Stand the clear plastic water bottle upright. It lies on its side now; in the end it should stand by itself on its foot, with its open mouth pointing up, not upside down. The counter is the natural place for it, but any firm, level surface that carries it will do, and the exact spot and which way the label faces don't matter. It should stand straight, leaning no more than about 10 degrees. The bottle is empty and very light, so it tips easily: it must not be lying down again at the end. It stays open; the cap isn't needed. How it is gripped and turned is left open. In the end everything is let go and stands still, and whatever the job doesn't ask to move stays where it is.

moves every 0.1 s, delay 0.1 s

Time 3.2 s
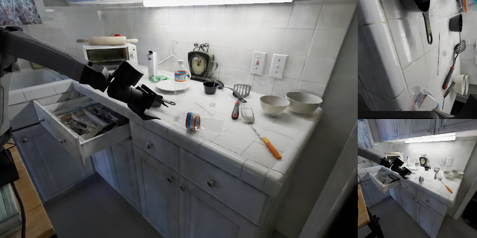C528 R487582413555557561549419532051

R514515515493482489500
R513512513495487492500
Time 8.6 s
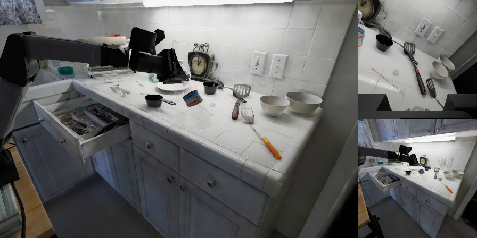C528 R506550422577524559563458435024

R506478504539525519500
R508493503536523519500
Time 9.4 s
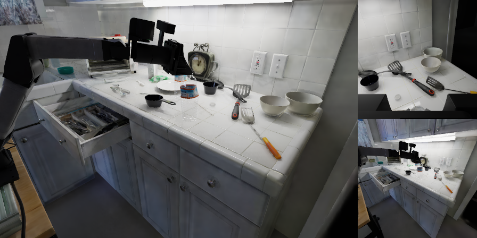C528 R510546422589517542540511409024

R498516503
R497512503
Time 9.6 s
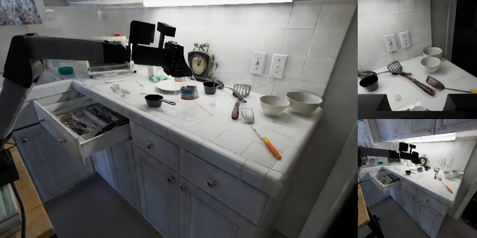C528 R510549422589518541539512409024

R497508504
R497506504
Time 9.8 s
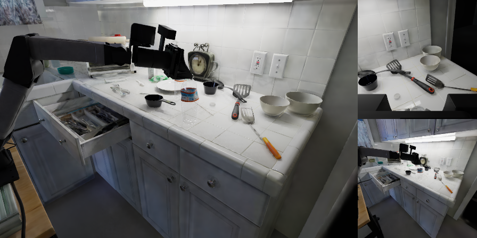C528 R510550422590518541539512409024

R496503504
R496502503
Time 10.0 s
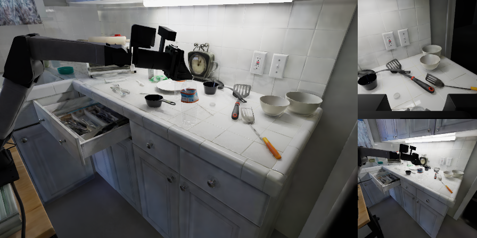C528 R510550422590518541539512409024

R496503503
R496501503
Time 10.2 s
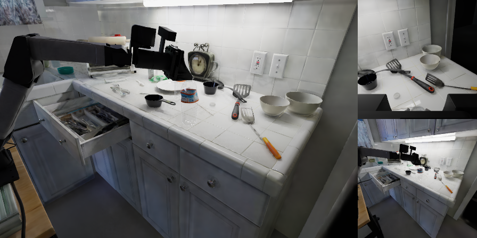C528 R510551422589519541539512409024

R497500503
R497499503
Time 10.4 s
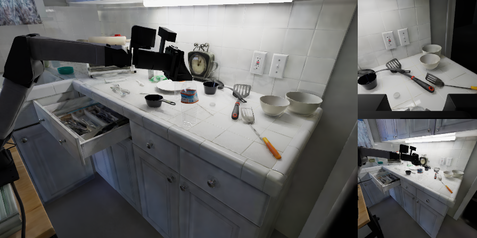C528 R510551422590519540539512409024

R497499503
R497499502
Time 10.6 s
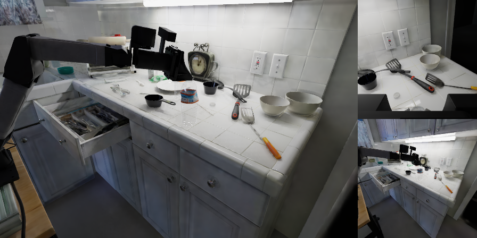C528 R510551423590519540538512408024

R497499502
R497499501
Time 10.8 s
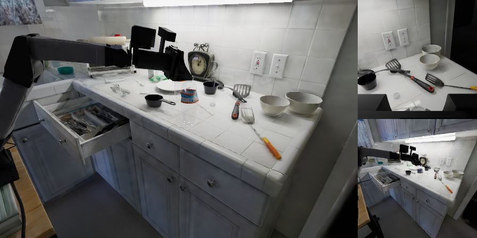C528 R510551423590519540538512408024

R498499501
R498499501
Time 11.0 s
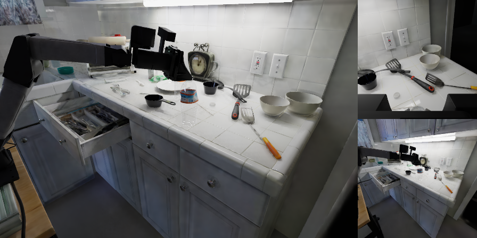C528 R510551423590519540538512408024

hold
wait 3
R499499500500499500540
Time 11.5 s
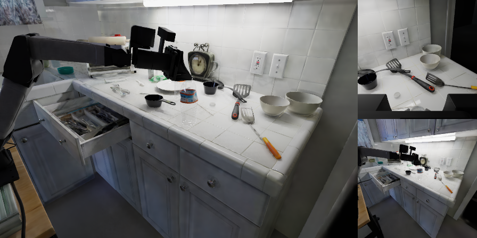C528 R510551423590519540538512408024

R499498500500499500540
R500496500500499500540
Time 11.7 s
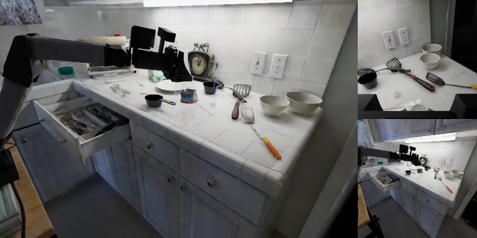C528 R509552423589520540539512409056

R501493499501500499518
R495489496
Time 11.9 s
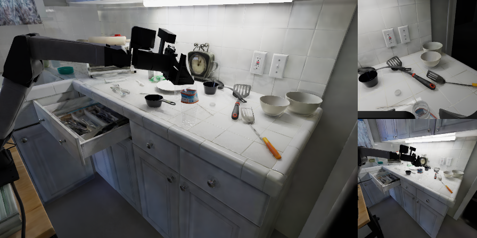C528 R509553423589521541539513409073

R489485493
R476478486
